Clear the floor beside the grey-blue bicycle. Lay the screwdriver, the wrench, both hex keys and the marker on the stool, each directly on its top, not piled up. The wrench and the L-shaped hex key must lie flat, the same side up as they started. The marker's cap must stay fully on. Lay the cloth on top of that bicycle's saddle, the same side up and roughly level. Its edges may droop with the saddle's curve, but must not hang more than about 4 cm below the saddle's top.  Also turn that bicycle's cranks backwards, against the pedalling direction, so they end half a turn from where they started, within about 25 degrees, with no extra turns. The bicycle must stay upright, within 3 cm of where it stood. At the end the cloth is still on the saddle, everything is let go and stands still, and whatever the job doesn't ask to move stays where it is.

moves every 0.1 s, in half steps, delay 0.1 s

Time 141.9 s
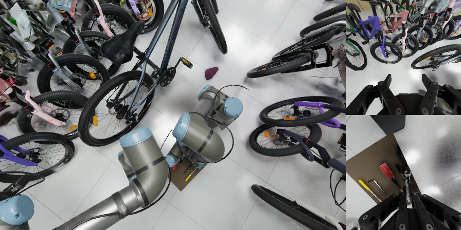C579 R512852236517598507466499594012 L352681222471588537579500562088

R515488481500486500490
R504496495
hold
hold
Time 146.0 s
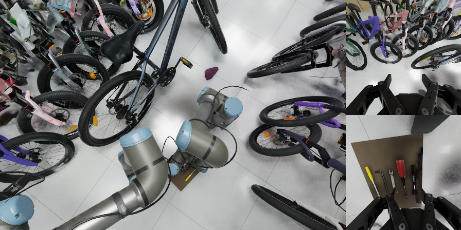C579 R511853232514599508441502581066 L352681222471588537579500562088

R370380691487546513500
R394386702489546514500
R421396700492542514500
R449412681494536513500
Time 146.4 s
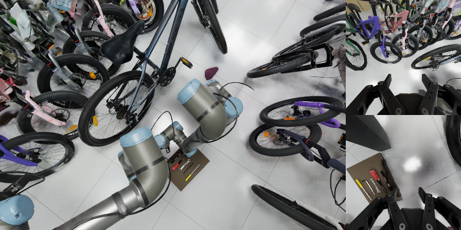C579 R488832266507600497466505594066 L352681222471588537579500562088

R472432646497528510500
R488460593498518506500
R496482540499508502500
R500496510
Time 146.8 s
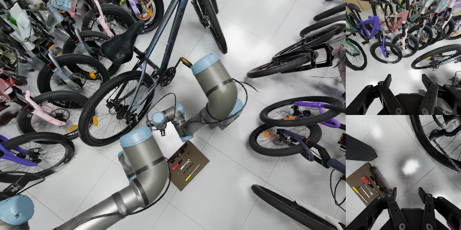C579 R483820290500600495482505598066 L352681222471588537579500562088

hold
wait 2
R497496508499502502500
R491484534499508504500
R486468573499514507500
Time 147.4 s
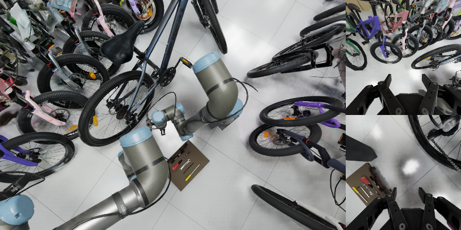C579 R483820291500600494483506598066 L352681222471588537579500562088

R484452617498522509500
R491438653500530510500
R503426683500536513500
R523418704502540514500
